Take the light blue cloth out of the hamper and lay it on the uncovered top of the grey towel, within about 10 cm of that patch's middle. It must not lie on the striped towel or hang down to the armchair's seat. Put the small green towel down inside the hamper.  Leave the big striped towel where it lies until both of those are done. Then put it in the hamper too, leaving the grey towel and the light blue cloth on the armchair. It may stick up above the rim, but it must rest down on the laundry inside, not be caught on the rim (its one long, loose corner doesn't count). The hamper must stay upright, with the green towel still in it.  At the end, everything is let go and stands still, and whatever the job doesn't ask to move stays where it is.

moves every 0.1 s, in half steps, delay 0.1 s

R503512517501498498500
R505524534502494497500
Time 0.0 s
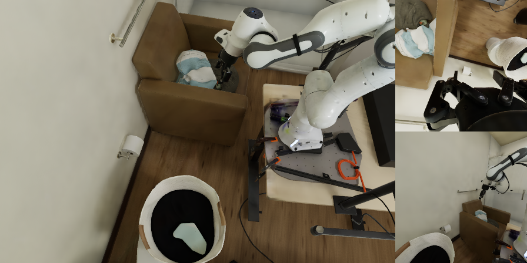C563 R528731443473596498509501400089e649630402

R511552570505488496500
R513574604508482493500
R516596633511478491500
R516608648513474489500
R510614656513472489500
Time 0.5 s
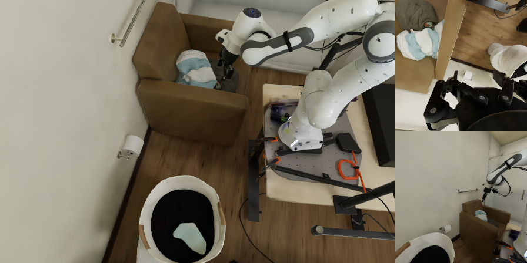C563 R533742457476597499517503401089e641629405

R506614658514472488500
R502616663515472486500
R502616667516472485500
R502618673519472484500
R504620677520470483500
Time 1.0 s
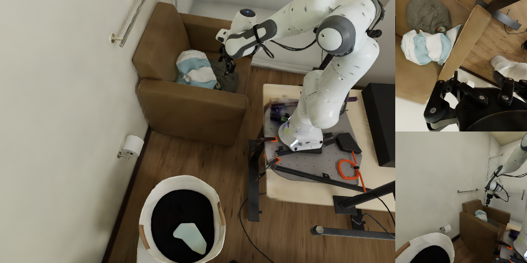C563 R538763482480598499532506405089e613630412

R508628675519470481500
R511632671517468483500
R509642660516466485500
R507648654515466486500
R500660636513470489494
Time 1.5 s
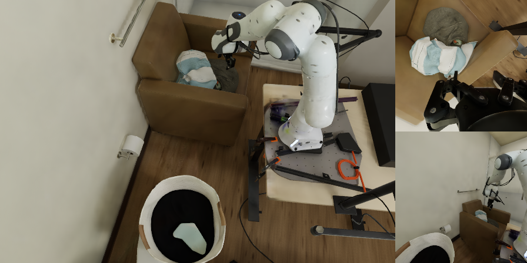C563 R543785511491599507550511414089e582646423

R496668624511474491494
R490680595510474493490
R486690574510474493495
R482688551512474494489
R479684542512474494493
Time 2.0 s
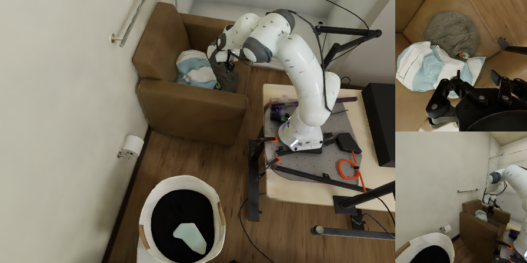C563 R546819527498599512566510426076e569672441

R480660535510482497495
R482636531506490502500
R482600531505494504500
R483572530505496506500
R483538527504498508500
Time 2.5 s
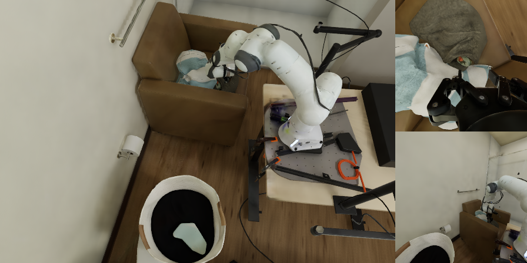C563 R545843528501599515572510431071e566692449

R482518524502498507500
R483504520502500507500
R485500517
R488500513
R490500510
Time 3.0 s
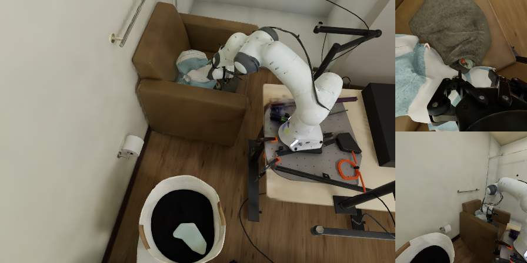C563 R544846530500599516572511432071e566696450

R493502510
R495502506
R498502503
hold
hold
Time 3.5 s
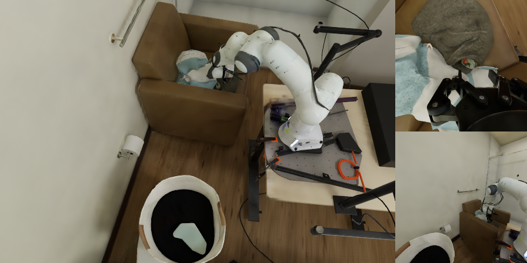C563 R543846531498599516572513432071e567697452

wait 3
R498518503
R497538508500502500500
R495562511500504500500
R494578515502508501500
R493580517502508501500
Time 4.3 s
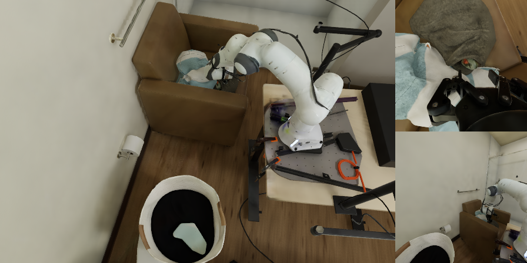C563 R543852532498599516572513432071e567702452

R491574519502506501500
R490566520
R490562520
R490556520
R491552516
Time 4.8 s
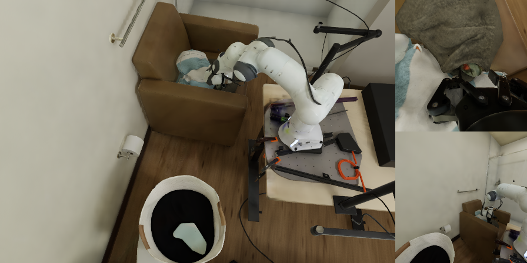C563 R543864534498598517571514431071e568714453

R493536512
R493522510
R494510508
R494510508
R494510508
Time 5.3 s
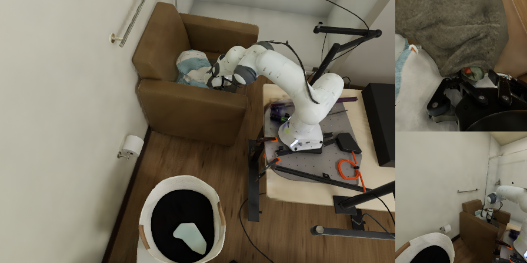C563 R542868534497598518570515430071e569719454

R494510508
R494508508
R494508508
R494508508
R494508508
R494508508
R494508508
R494508508
R494508508498502499460
R494508508498502499460
R494508508498502499460
R494510508498502499460
R492508507498502499460
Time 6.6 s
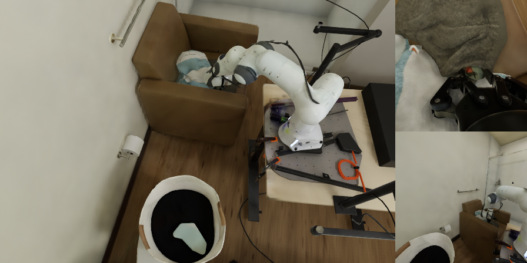C563 R542868534497598517570514430055e569719454

R492508507498502499460
R492508507498502499460
R492508507
R492508507
R492508507
R492508507
R492508507
R494508505
R494508505
R494508505
R494508505
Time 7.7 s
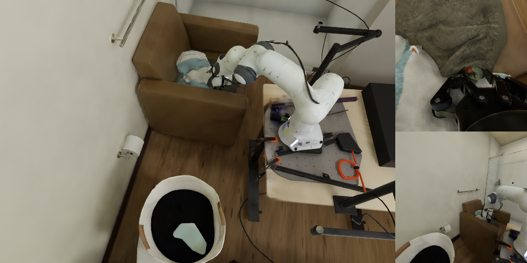C563 R542868534497599517570514430054e569719454

R494508505
R494508505
R494508505
R494508505
R494508505
R494508505
R494508505
R494508505
R496492502
R497478498
R499460494
R501442488
R506420482
R509400477
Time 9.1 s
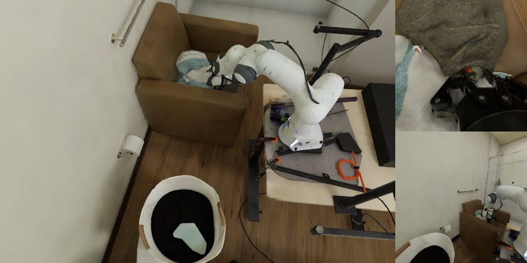C563 R541865535497598517569515429054e569715454

R513384472
R516376467
R519390464
R520408460499496494490
R522438459498496493490
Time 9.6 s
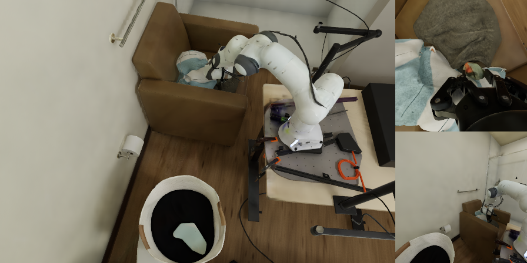C563 R541849535495598518568516429054e568703454

R523460462498496493490
R521474468498496493490
R519480474499496494490
R517480477499496494490
R515478479
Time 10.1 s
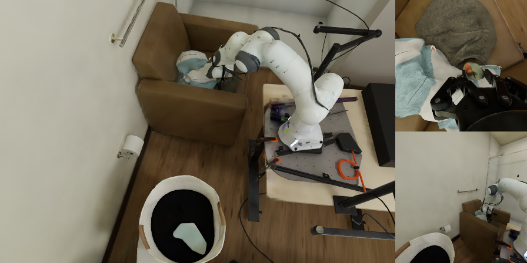C563 R542847533496598517569515429054e568697453

R513482479
R514488481
R515496486
R513502492
R508504499
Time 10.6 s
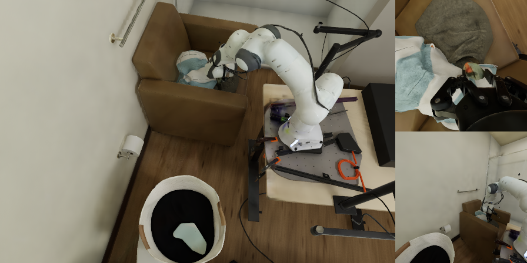C563 R543844530498599517570514430054e567694452

R503504502
R499504504
R498502506
R498502506
R496502505
R496502505
R495504504
R495504504
R496504505
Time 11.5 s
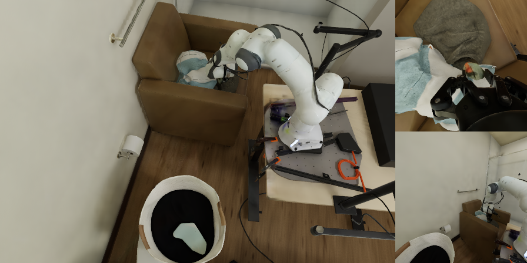C563 R544844530498599517570513430054e568693451

R498504503
R500504503
R500506503
R500506503
R500486500
R498464499497500500490
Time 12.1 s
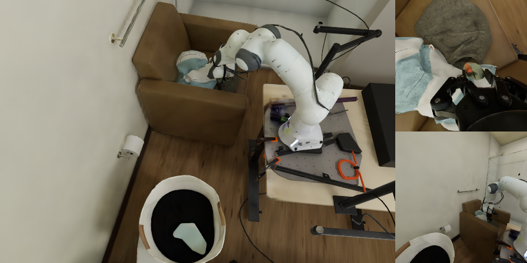C563 R543844531498599517570514430054e567693451

R496420495493500500490
R494378488488502499490
R494340478483502500490
R496316468480502500490
R498308452477502501490
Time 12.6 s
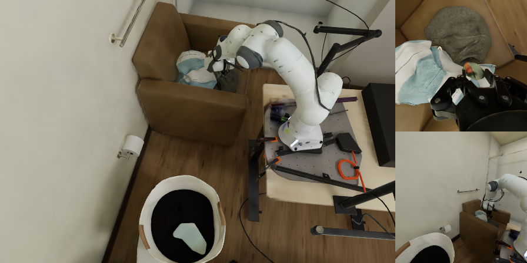C563 R540827535499599515570511430054e568682447

R500310438476502499490
R494320416476502499490
R487330399476502499490
R470350369481490499490
R458366348486476499490
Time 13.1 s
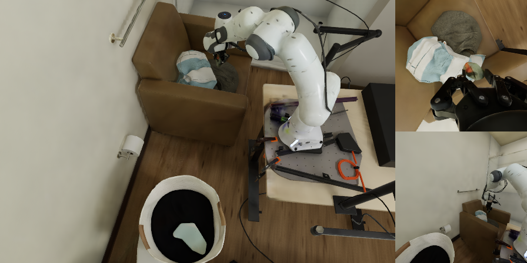C563 R537797529500600506570504428054e573663438

R445394321488468499490
R441416303490464500490
R441434296492464501490
R441444296492464501490
R442448299493464502490
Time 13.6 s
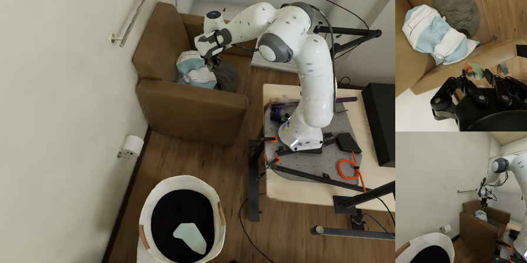C563 R522781501501600503583501444054e579648422

R441448303493464502490
R447450305495464504490
R450452305496464502490
R458456303496464502490
R464460302496464502490
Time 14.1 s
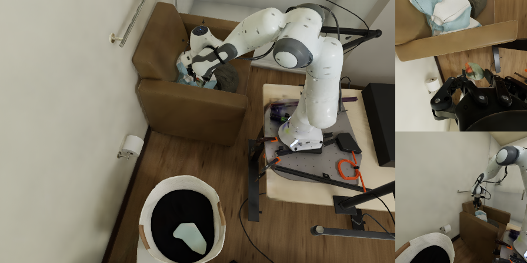C563 R506774466501600502593500464054e584640410

R472464301494464501490
R478468303494464501490
R488472303496464499490
R495476303497464500490
R504480305497464500490
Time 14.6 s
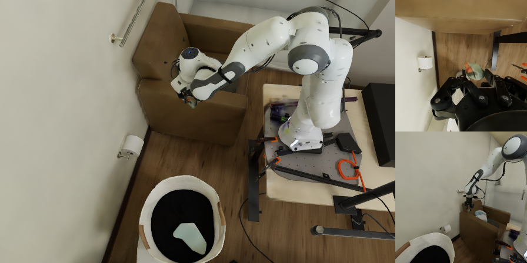C563 R496771430500600501599500486054e588637401

R509482305497464500490
R512486308497464500490
R513488309498464499490
R515492310498462499490
R517494311498460499490
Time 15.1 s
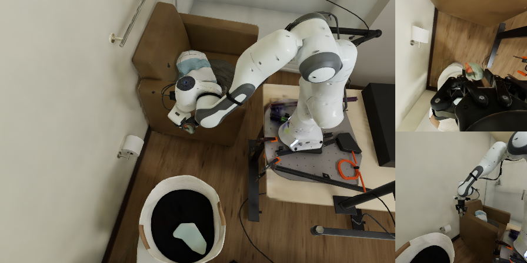C563 R494770388500600501599500511053e590636392

R515498313498462499490
R516504316500464500490
R520514317500466500490
R523524316501468498490
R528534320500466497490
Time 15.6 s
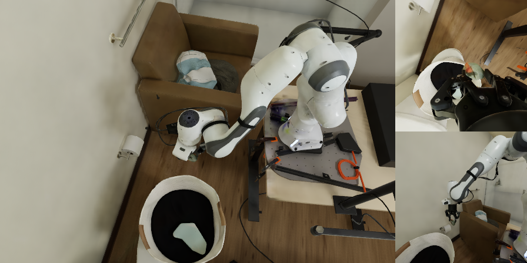C563 R498771355500600500595500532053e590637384

R530540321498464499490
R527560341498466499490
R524578359500468500490
R517610396500478500490
R511636421500486500490
